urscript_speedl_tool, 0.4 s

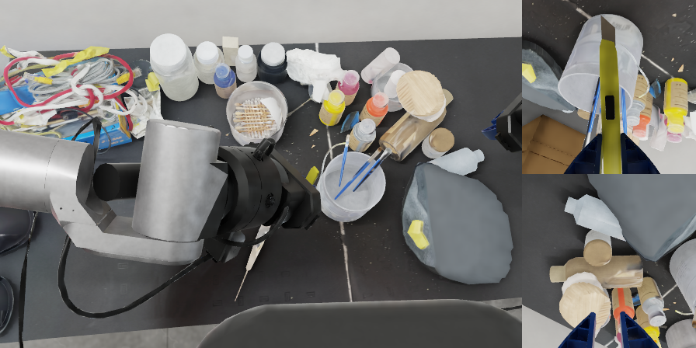R 309 680 231, -14 98 11, -72 -3 -69, 17. L 60 697 156, 49 84 22, -68 21 70, 12. Camera 885, 0 97 23, 100 0 0

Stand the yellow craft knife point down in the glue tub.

speedl(in_tool([0.000, 0.000, 0.000, 0.00, 0.00, 0.00]), a=5) # right
rq_move(212) # right
speedl(in_tool([-0.121, -0.080, 0.019, 0.19, -0.41, 0.56]), a=5) # left
rq_move(255) # left
